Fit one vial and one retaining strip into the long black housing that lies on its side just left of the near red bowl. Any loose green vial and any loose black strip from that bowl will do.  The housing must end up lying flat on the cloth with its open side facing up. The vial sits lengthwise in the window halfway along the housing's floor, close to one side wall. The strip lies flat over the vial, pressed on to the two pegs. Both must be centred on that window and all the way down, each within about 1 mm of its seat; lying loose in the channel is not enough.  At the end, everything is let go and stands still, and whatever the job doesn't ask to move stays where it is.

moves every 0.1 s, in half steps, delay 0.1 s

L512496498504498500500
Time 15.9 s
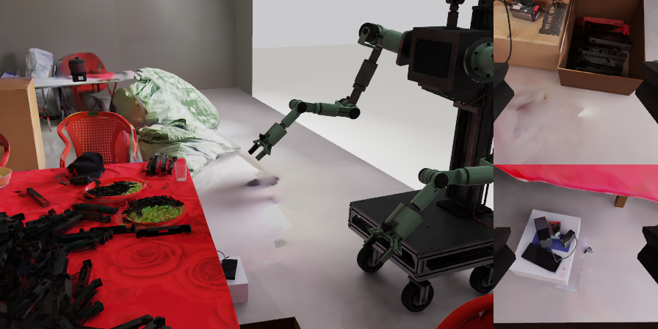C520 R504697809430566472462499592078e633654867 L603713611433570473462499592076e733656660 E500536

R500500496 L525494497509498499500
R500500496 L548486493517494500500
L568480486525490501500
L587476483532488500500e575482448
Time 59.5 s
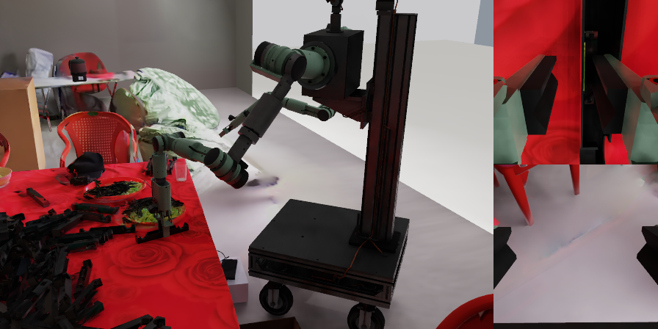C520 R466697907431566529538499592077e597654856 L426715654501600500447500585024e479625598 E500536

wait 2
L500488500
L500478500
L500468500
L500462500
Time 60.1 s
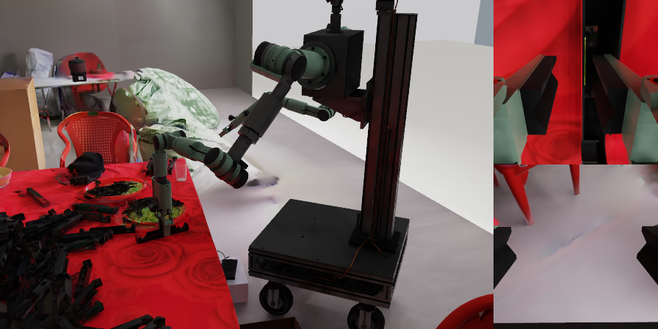C520 R466697907431566529538499592077e597654856 L427713654501600500447501585024e479624598 E500536

L499462503500500500540
L497466503500500500540
L494468507500500500540
L494470507500500500523
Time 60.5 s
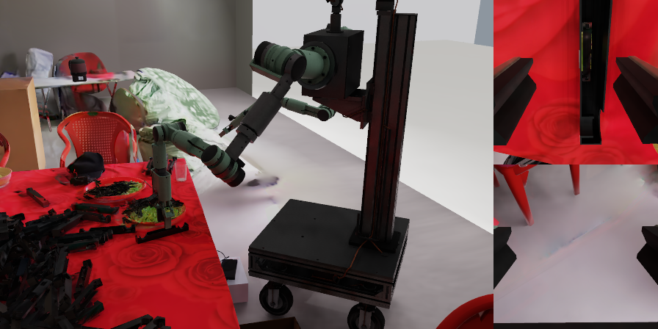C520 R466697907431566529538499592077e597654856 L426705655501600500447501585058e477622597 E500536

L494476507501500502512
L495482504500500500505
L499492503
hold
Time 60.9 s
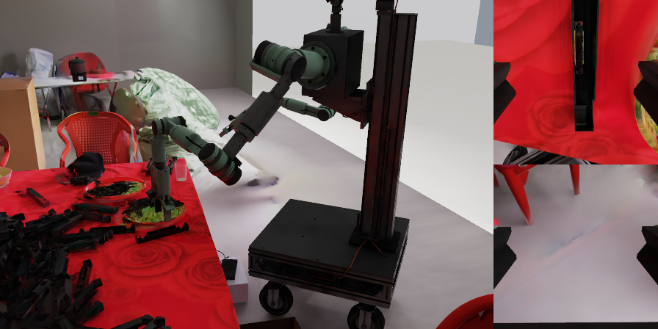C520 R466697907431566529538499592077e597654856 L426701656501600500448501585074e475621597 E500536

hold
hold
hold
hold
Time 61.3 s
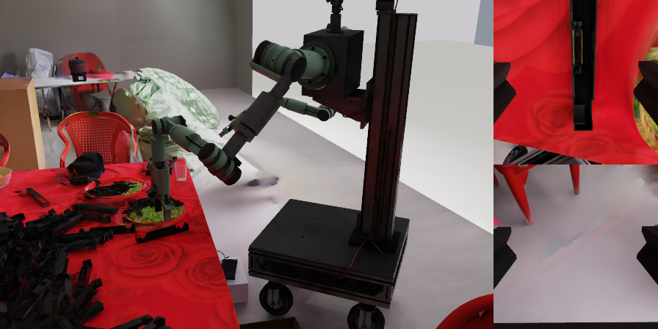C520 R466697907431566529538499592077e597654856 L425701656501600500448501585074e475621598 E500536

hold
hold
hold
hold
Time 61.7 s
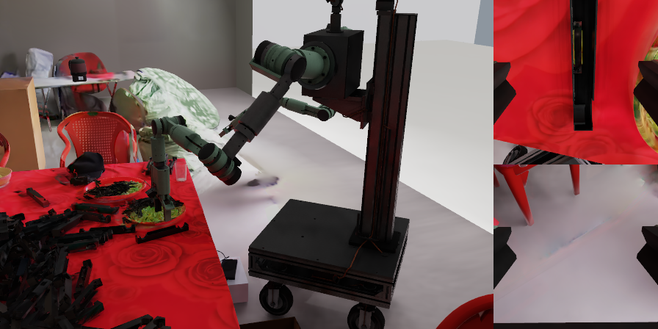C520 R466697907431566529538499592077e597654856 L425701656501600500448501585074e475621598 E500536

hold
hold
hold
hold
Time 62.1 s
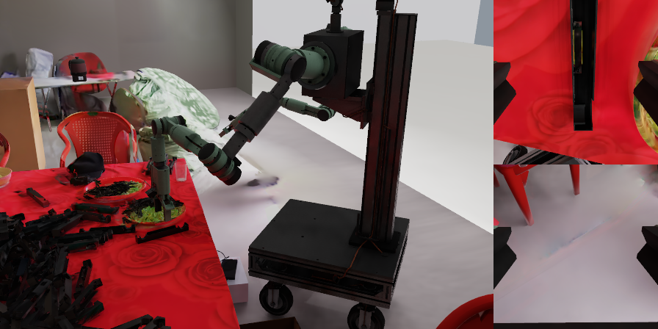C520 R466697907431566529538499592077e597654856 L425701656501600500448501585074e475621598 E500536

done
